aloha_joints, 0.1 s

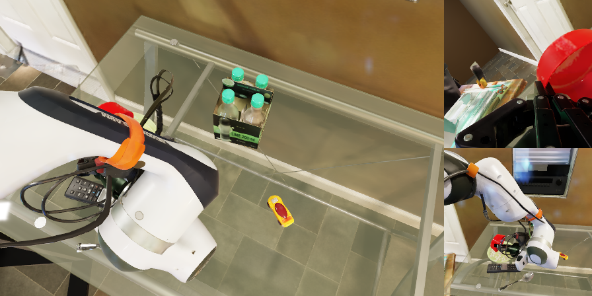R joints -7 43 -5 -106 41 72 53, 388 111 112, -65 75 -14, 67 48 -57, 4. Camera 639 -186 633, 3 45 -89, 100 -7 0
[-0.117, 0.743, -0.079, -1.850, 0.715, 1.263, 0.929, 0.05]

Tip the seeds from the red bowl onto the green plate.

[-0.082, 0.638, -0.080, -1.945, 0.670, 1.374, 0.852, 0.00]
